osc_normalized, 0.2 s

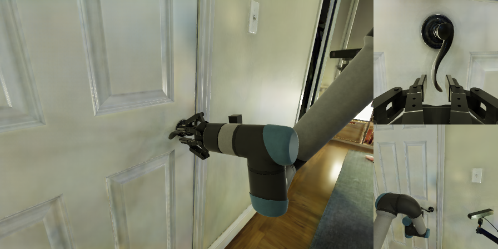R 759 135 150, 98 -8 -20, -21 0 -98, 28. Camera 407 526 357, 62 -71 -32, -75 -66 1

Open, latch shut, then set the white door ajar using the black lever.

[0.031, -0.002, -0.005, 0.001, 0.007, 0.000, 0.35]
